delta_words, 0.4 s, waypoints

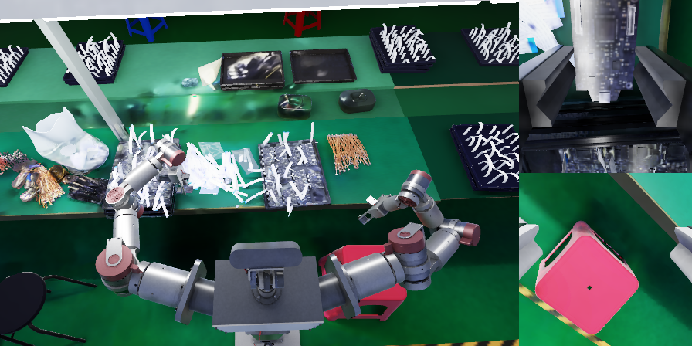R 449 1177 522, -4 95 31, 73 -18 65, 82. L -400 1248 684, 0 100 0, -3 0 -100, 40. Camera 1344, -2 85 52, 100 2 0

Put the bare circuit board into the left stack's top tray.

R right 0 tipaway 0 L up 12 ccw 1 close 11
